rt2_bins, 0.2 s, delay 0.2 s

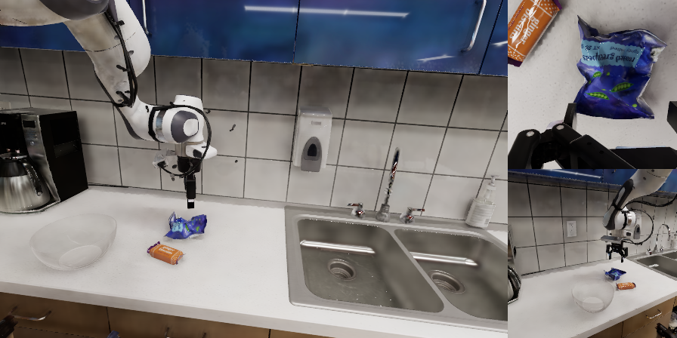R 667 -95 122, -1 0 -100, 92 39 0, 87. Camera -72 -358 499, 95 7 -31, 9 -99 6

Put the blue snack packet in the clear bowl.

0 123 128 112 127 127 126 117
